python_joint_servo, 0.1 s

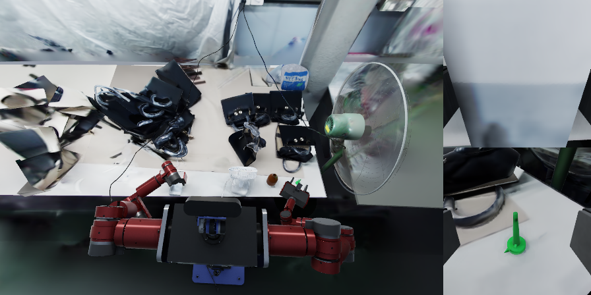R joints 115 -51 -2 99 -32 -94 -58, 372 -472 87, 78 -45 -43, -50 -87 1, 77. L joints -103 -85 142 -97 -14 100 -52, 365 278 21, 0 -1 -100, -3 -100 1, 78. Camera -104 -33 1424, 46 2 -89, 5 -100 0
right.servo_j([2.011, -0.899, -0.037, 1.734, -0.561, -1.636, -1.014])
right.gripper.move(0.077)
left.servo_j([-1.802, -1.487, 2.486, -1.685, -0.243, 1.750, -0.913])
left.gripper.move(0.078)

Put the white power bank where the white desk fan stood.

right.gripper.move(0.078)
left.servo_j([-1.818, -1.488, 2.483, -1.737, -0.257, 1.814, -0.924])
